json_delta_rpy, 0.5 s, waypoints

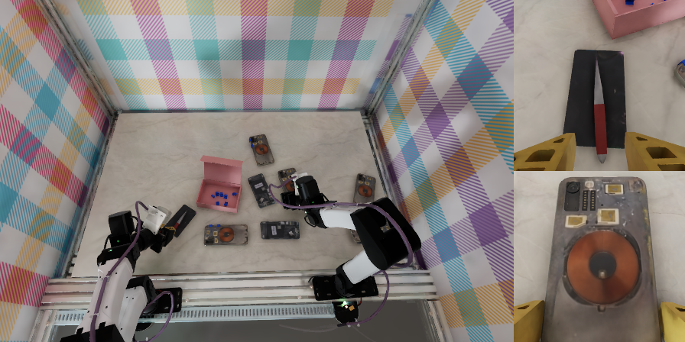R 333 -196 27, 67 12 -73, 19 -98 2, 72. L 218 259 66, 58 -40 -71, -56 -83 1, 31. Camera -123 7 965, 51 -6 -86, -8 -100 2

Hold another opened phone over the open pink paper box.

{"right": {"position": {"x": -0.8, "y": 0.5, "z": 10.7}, "rotation": {"roll": 0.1, "pitch": 0.4, "yaw": 0.0}, "grip": 1.00}}
